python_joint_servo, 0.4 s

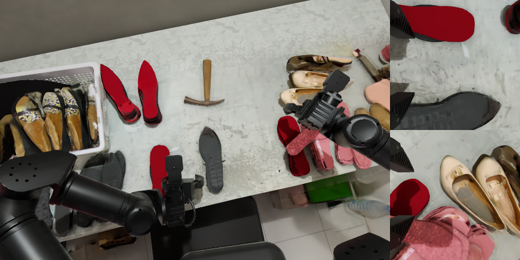R joints -32 -80 46 -122 -146 1 -76, 400 -376 126, 20 -15 -97, -69 -72 -3, 71. L joints 85 144 44 -147 133 -29 72, 255 59 70, 25 -4 -97, -11 -99 1, 85. Camera 218 22 958, 23 -4 -97, -15 -99 0
right.servo_j([-0.555, -1.395, 0.797, -2.129, -2.550, 0.016, -1.334])
right.gripper.move(0.071)
left.servo_j([1.483, 2.520, 0.765, -2.565, 2.321, -0.510, 1.253])
left.gripper.move(0.085)

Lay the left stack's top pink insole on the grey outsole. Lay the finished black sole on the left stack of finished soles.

right.servo_j([-0.482, -1.513, 0.810, -2.208, -2.658, -0.153, -1.273])
right.gripper.move(0.072)
left.servo_j([1.407, 2.363, 0.598, -2.643, 2.173, -0.454, 1.218])
